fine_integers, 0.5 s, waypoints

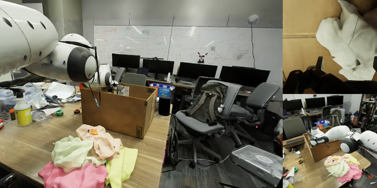R 850 102 100, 26 -4 -96, 14 99 -1, 83. Camera 8 -268 464, 96 13 -26, 16 -98 9
85016,10224,9953,1950,28703,-354,8251

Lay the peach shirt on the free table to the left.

84919,10275,10330,1830,28767,-350,8260
